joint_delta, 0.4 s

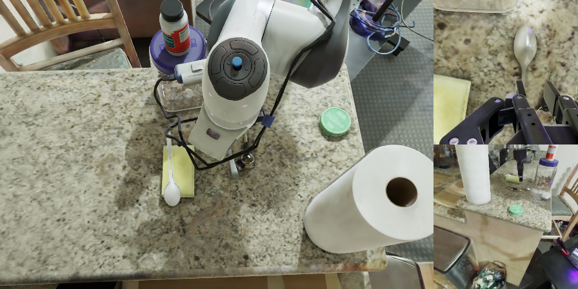R joints 19 19 3 -98 -5 106 -32, 561 204 68, -15 -14 -98, -81 59 4, 27. Camera 792 382 733, -26 -25 -93, -67 74 0

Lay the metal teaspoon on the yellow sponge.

R505489498470489533520499
